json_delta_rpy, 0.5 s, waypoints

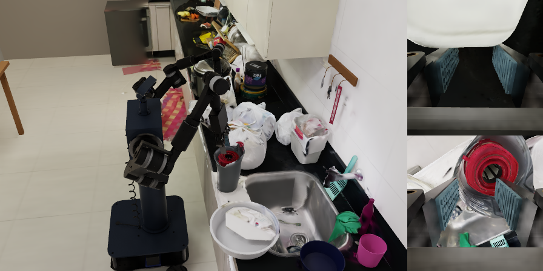R 400 -413 487, 21 4 -98, 46 88 13, 41. L 533 383 255, 13 4 -99, -10 99 3, 39. Base. Head -24 33. Camera 132 -1681 1433, 11 82 -56, 99 -14 0

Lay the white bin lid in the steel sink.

{"right": {"position": {"x": 0.0, "y": 0.2, "z": -0.1}, "grip": 0.51}, "left": {"position": {"x": -17.7, "y": -3.2, "z": 1.0}, "rotation": {"roll": -2.8, "pitch": 0.2, "yaw": -0.8}, "grip": 0.48}, "base": {"forward": 0.0, "left": 0.0, "turn_left": 0.2}, "head": {"pan": 0.2, "tilt": -0.1}}
